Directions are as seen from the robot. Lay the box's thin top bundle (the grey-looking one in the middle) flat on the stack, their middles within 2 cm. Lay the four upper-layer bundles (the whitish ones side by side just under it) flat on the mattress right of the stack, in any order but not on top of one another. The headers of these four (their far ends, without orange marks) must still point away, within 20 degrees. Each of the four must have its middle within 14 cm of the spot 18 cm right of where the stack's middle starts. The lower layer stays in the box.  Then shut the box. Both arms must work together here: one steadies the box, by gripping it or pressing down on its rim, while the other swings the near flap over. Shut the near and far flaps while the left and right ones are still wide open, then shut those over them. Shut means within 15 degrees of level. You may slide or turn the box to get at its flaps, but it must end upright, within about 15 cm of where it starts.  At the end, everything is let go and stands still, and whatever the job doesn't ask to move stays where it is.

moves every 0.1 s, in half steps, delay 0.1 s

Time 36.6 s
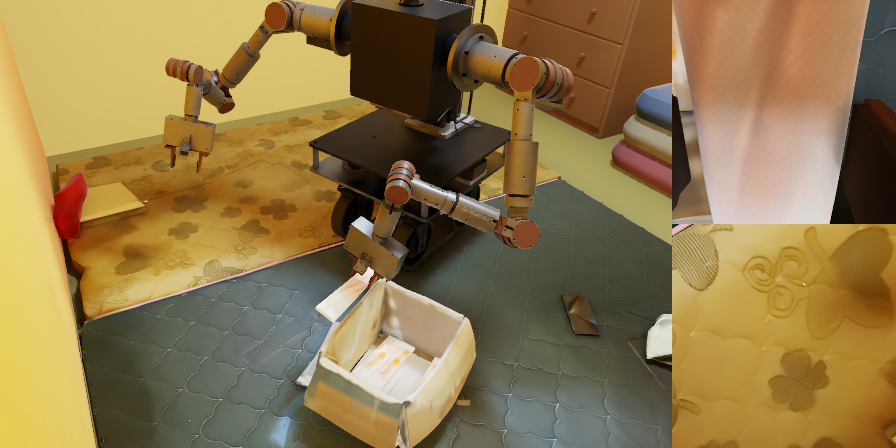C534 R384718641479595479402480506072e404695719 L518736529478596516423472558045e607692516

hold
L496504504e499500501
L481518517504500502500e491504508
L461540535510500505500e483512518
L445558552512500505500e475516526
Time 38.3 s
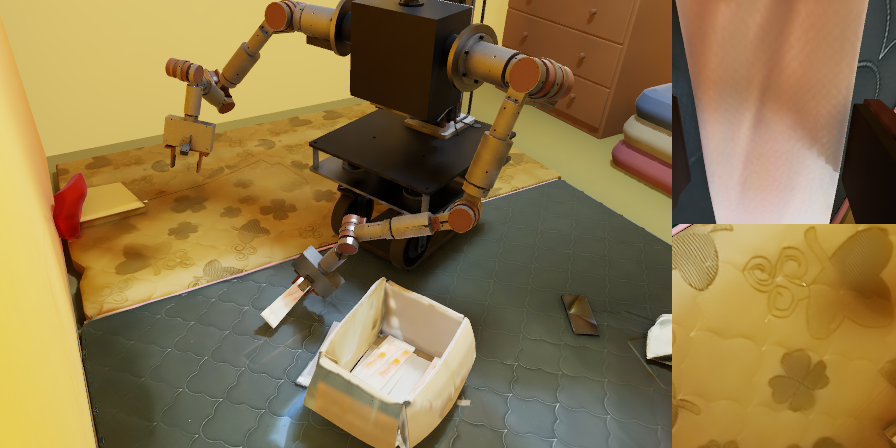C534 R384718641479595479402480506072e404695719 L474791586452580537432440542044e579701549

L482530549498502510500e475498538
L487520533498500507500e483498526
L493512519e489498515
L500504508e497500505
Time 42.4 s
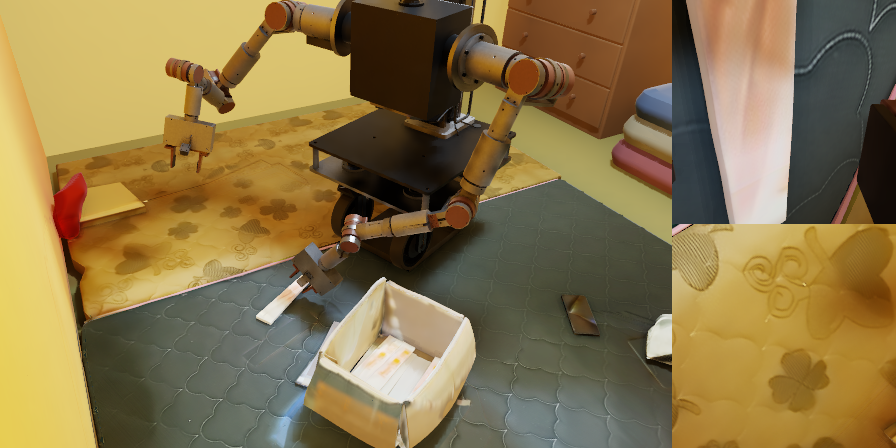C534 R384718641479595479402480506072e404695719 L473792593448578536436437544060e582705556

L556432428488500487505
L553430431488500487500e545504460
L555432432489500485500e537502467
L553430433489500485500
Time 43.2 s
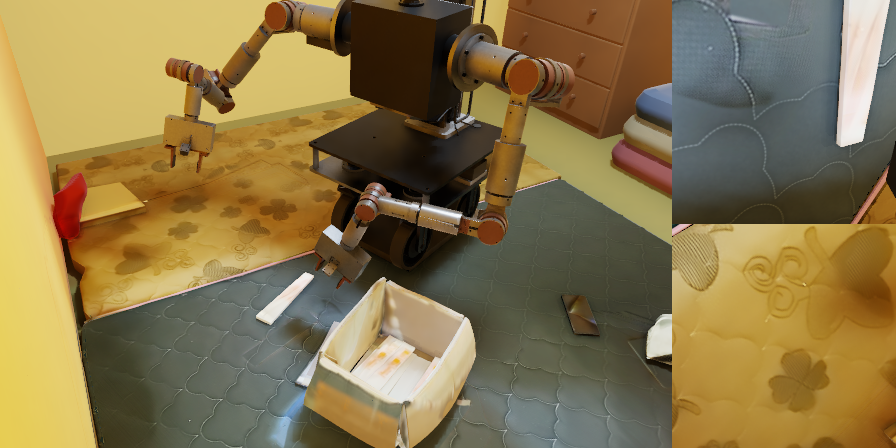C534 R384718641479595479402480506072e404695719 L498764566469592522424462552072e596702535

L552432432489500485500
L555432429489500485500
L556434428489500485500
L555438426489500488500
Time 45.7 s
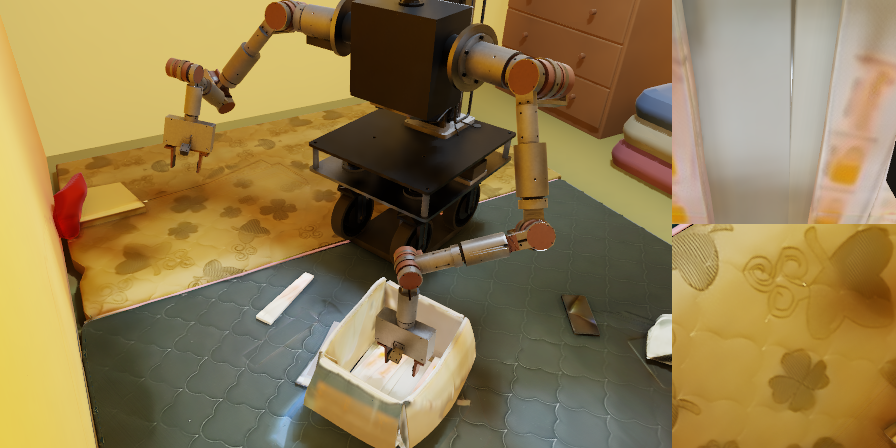C534 R384718641479595479402480506072e404695719 L544787501501600501418500557071e617692515

L503504497
hold
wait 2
L506520497e501504504
L516556491e498512513
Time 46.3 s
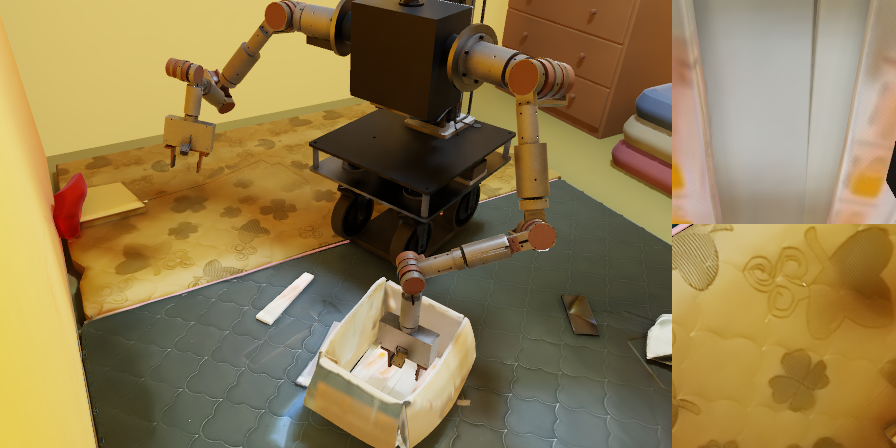C534 R384718641479595479402480506072e404695719 L545789500500600501418500557071e617693516

L522560491e498514515
L513530496e500508508
L503506500
hold
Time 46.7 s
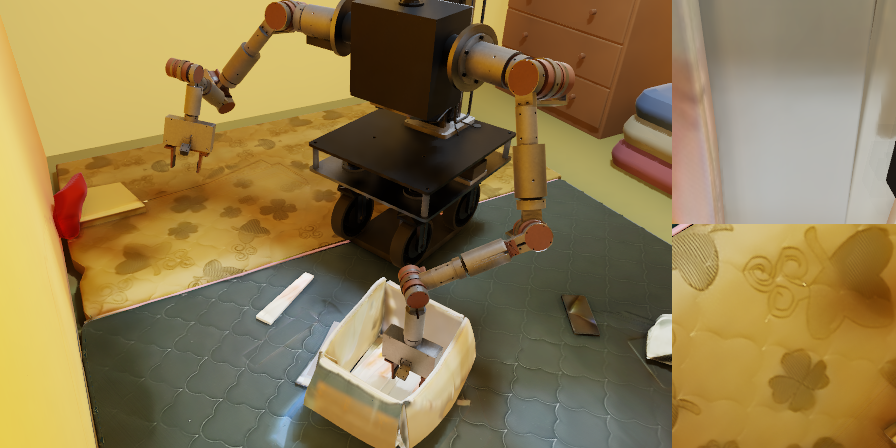C534 R384718641479595479402480506072e404695719 L548798499501600501418500557071e617695518

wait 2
L499502499
L500504500
L500504500497500500500
L500506500
L500506500
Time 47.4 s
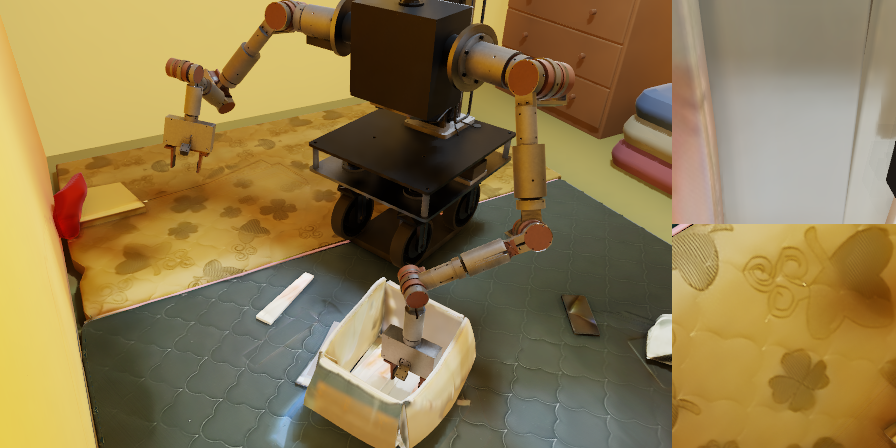C534 R384718641479595479402480506072e404695719 L547798498500600500418500557071e616695518

L500506500
L500500500
L500500500
L500500500
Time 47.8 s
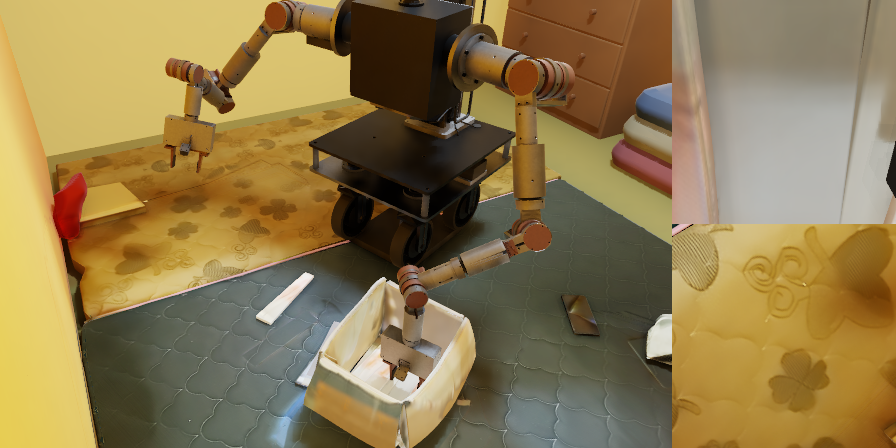C534 R384718641479595479402480506072e404695719 L547798498500600499417500556071e616695518

L501498501
L503496500
hold
L504502504
L508508509
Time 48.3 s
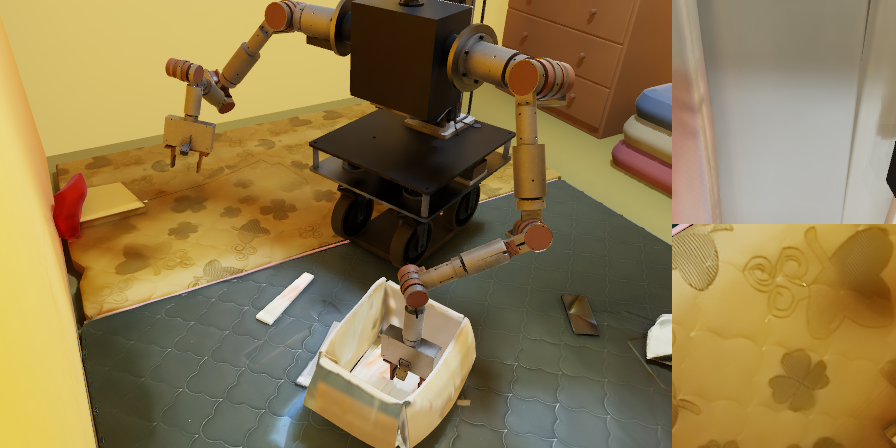C534 R384718641479595479402480506072e404695719 L547798498500600499418500557071e616695518

L497508511
L485504513
L481502515
L479500519e483504508
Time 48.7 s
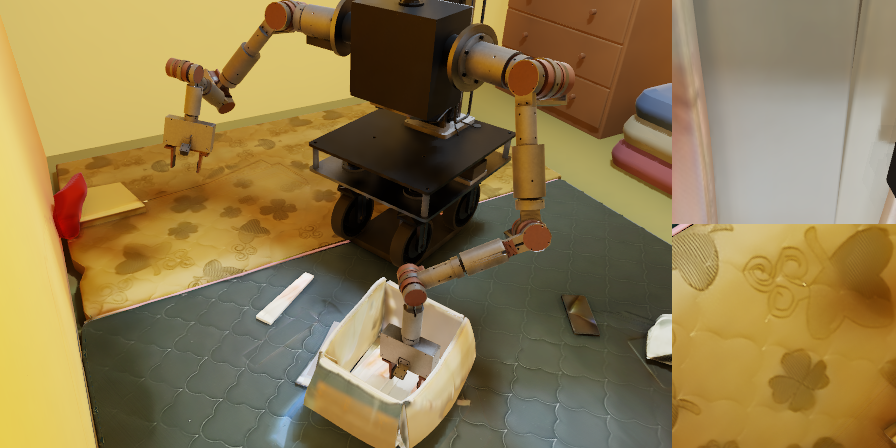C534 R384718641479595479402480506072e404695719 L547798499500600498417501556072e616696519

L476504524
L466516546e469512520
L470508532
L481504515
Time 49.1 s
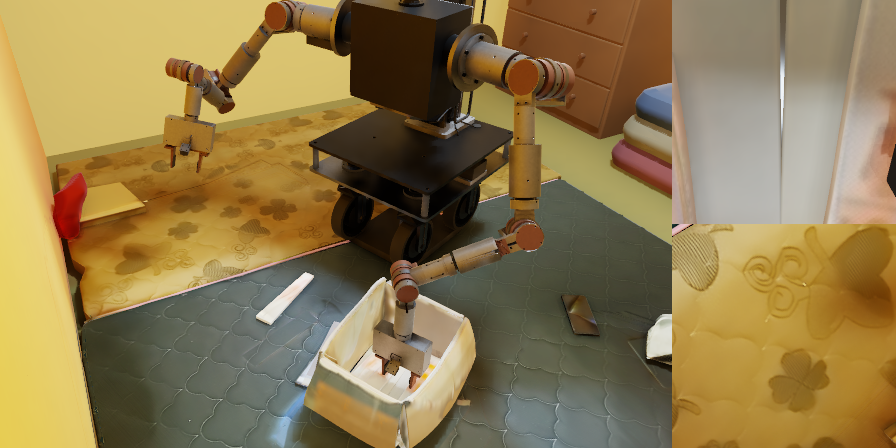C534 R384718641479595479402480506072e404695719 L542798502500600498417501556072e612696521

L479502516
L475512536e478508514
L474506528
L465520548e468512524
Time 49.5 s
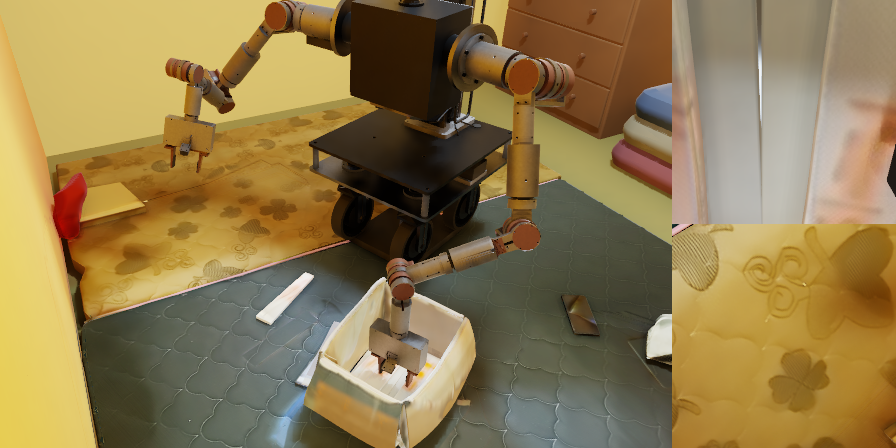C534 R384718641479595479402480506072e404695719 L539797503500600498417501556072e610696521

L475496526
L492478500e499494493
L513474488500494500500
L540464464500490500500
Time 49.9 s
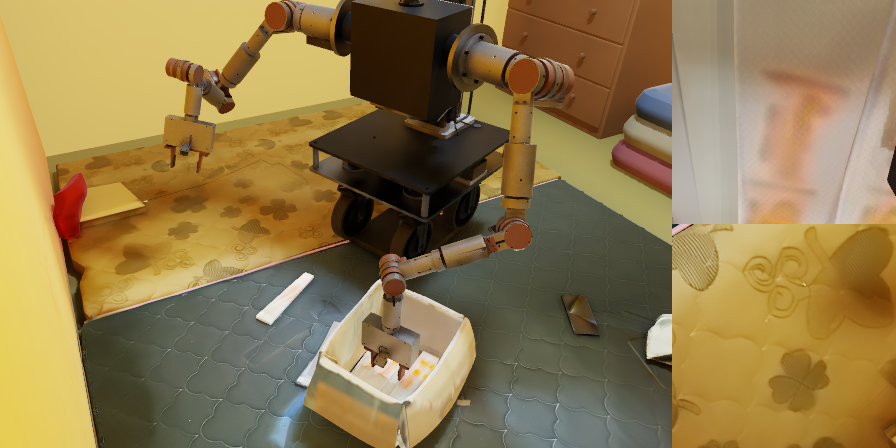C534 R384718641479595479402480506072e404695719 L537795507500600499417500555072e609696522

L552464456500490500500
L551464455500490500500
L530478473
L509496492
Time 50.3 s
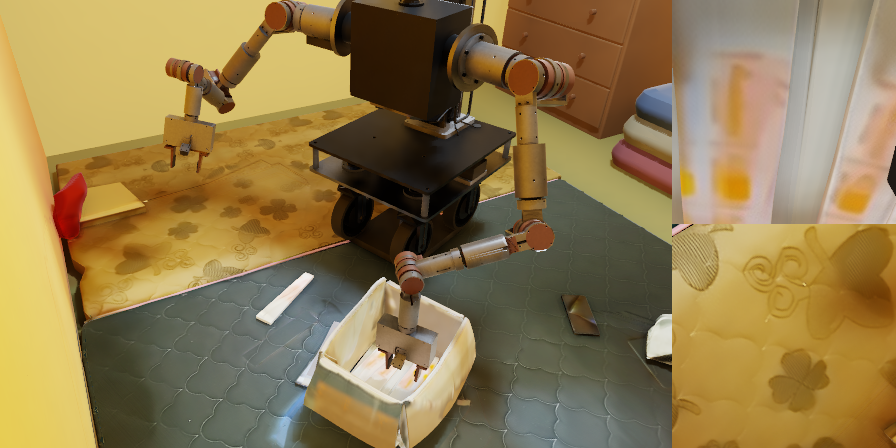C534 R384718641479595479402480506072e404695719 L545788499500600499414500550072e617694517

hold
L500504500
L500500500
L500500500
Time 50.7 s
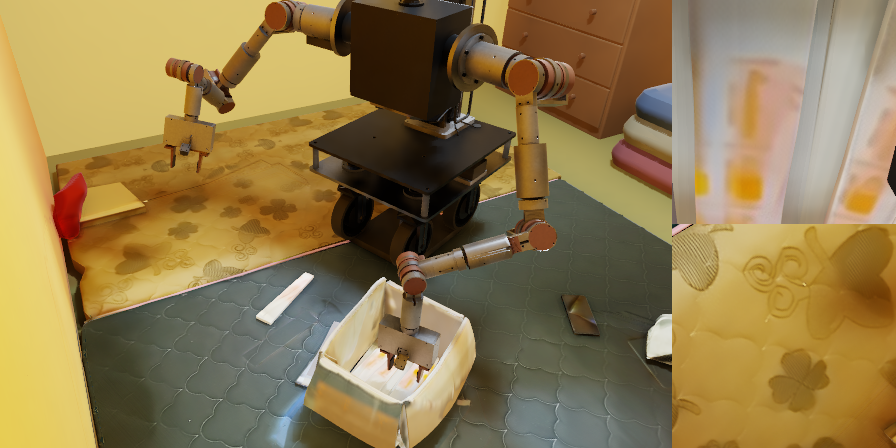C534 R384718641479595479402480506072e404695719 L545788498500600499413500550072e618694517

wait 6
L504518499499504499500e496502504
L516552497497512494500e485508511
L519558497497514494500e484508512
L510528499499506496500e491504505
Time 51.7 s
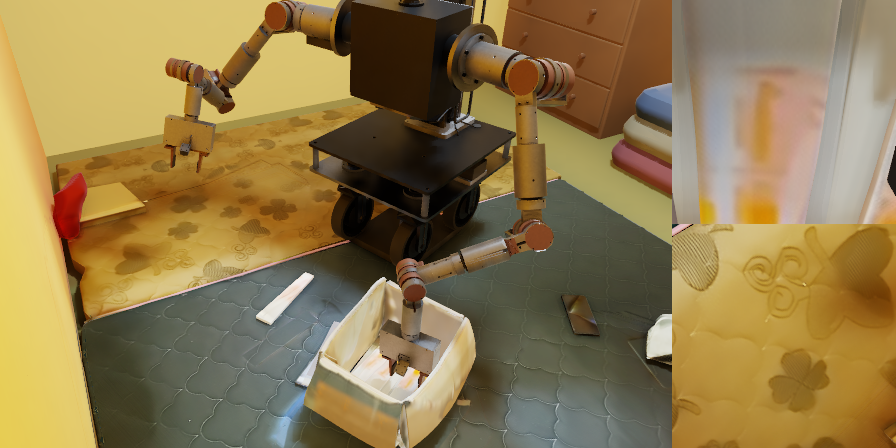C534 R384718641479595479402480506072e404695719 L548795498502600498416503554072e616694518

L503506500
hold
hold
hold
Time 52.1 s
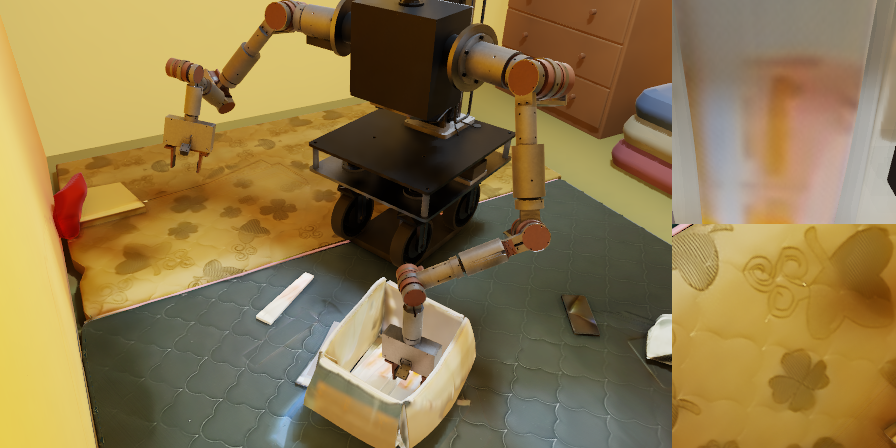C534 R384718641479595479402480506072e404695719 L549798498504600498417504556072e615695519

hold
L500502500500500500493
L500504500500500500493
L500504500
L500504500
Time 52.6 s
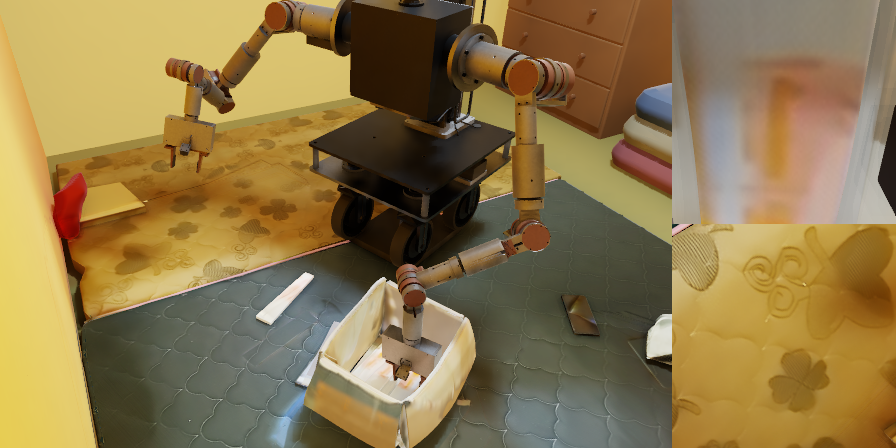C534 R384718641479595479402480506072e404695719 L549798498504600498417504556066e615695519

L501504499
L499506499
L500506500
L500504500501502501500
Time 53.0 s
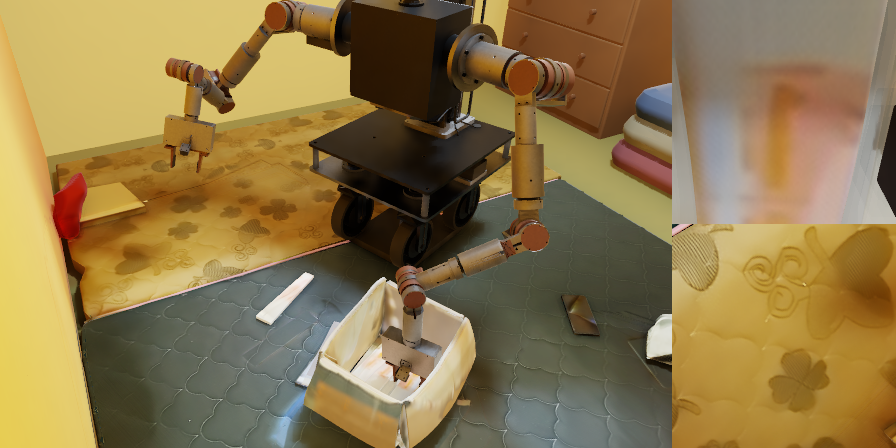C534 R384718641479595479402480506072e404695719 L549799498504600498417504555066e615695519

L500506500
L500506500
L500504500
hold
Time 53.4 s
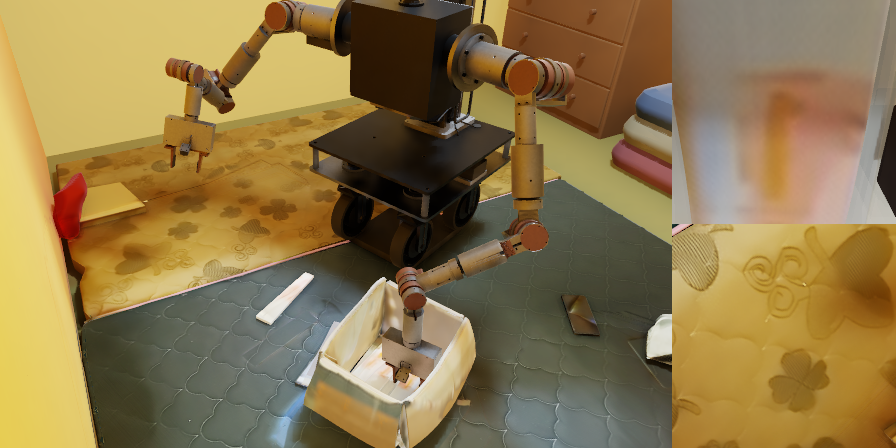C534 R384718641479595479402480506072e404695719 L549800498503600498417504556066e615696519

hold
hold
hold
L500500500499500501479
L500500500499500501479
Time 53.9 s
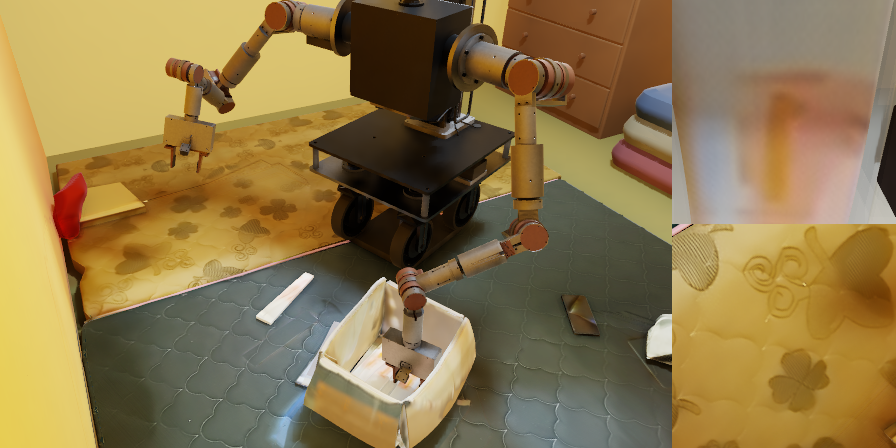C534 R384718641479595479402480506072e404695719 L549800498503600498418504556059e615696519

L503500500500500500492
L500500500500500500494
L500500500500500500494
L500500500500500500494
L500500500500500500504
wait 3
L500486500
L500470500
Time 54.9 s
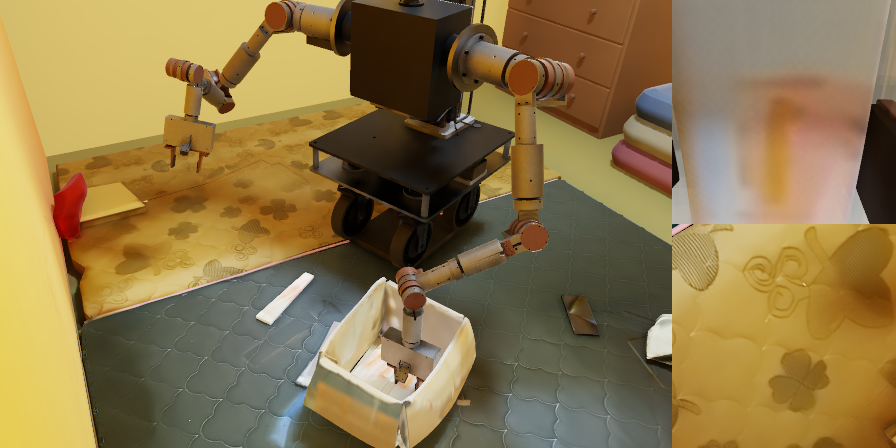C534 R384718641479595479402480506072e404695719 L549799498503600498418503557051e615695518

L485438498
L471410494501504501500
L461400492501506504500
L459400494501506504500
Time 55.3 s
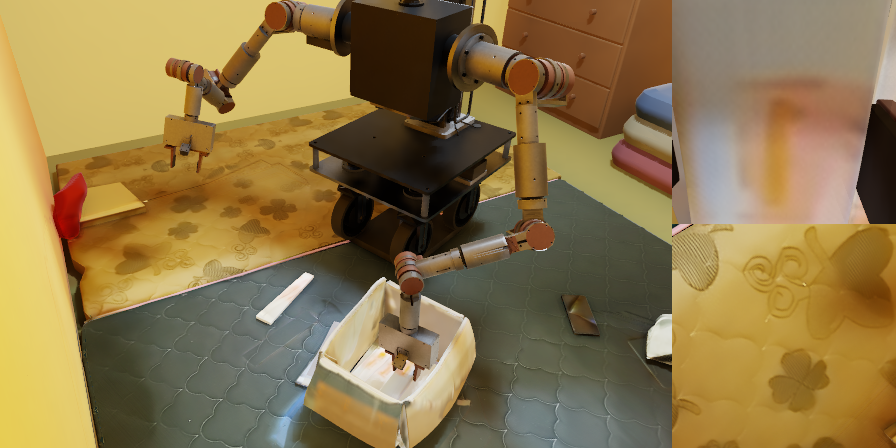C534 R384718641479595479402480506072e404695719 L545786498503600499419503558051e616692515

L470398497
L480394499500504503500
L471402515503502506500
L457412533505500509500
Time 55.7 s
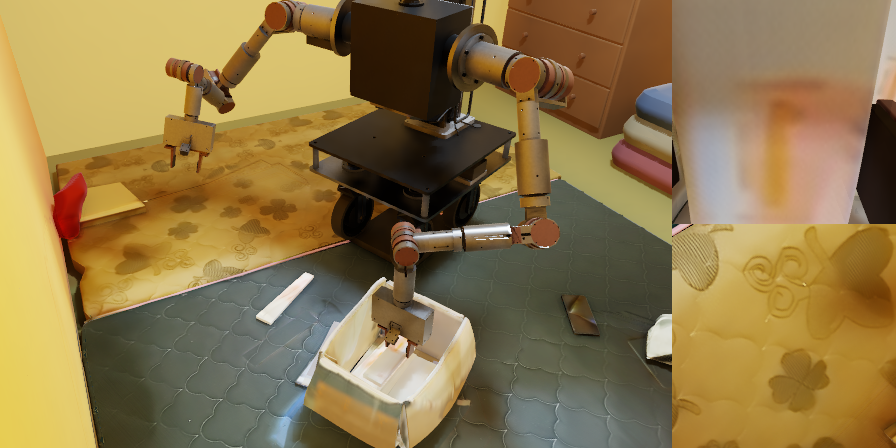C534 R384718641479595479402480506072e404695719 L540764499501600500420501561051e615686509

L444424548507498510500
L436434555507498510500
L432440561508498512500
L432442561508498512500
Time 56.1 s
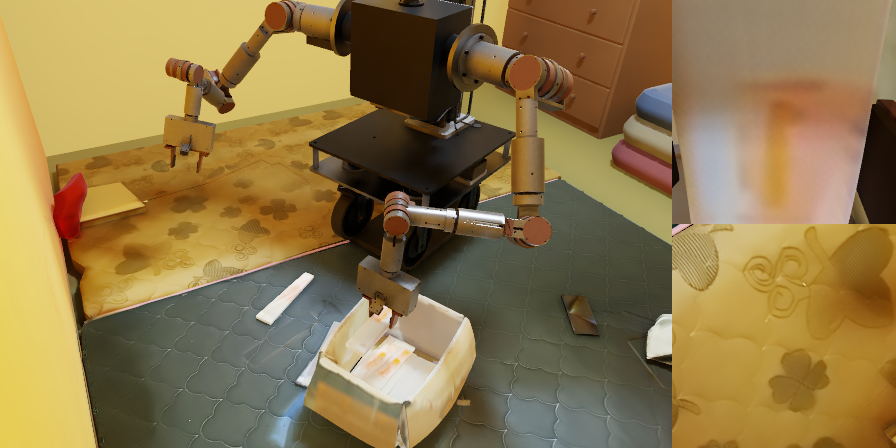C534 R384718641479595479402480506072e404695719 L528749509494600505420492559051e609685509

L432442561508498512500
L430440563508496512500
L458466537504498507500
L487490509
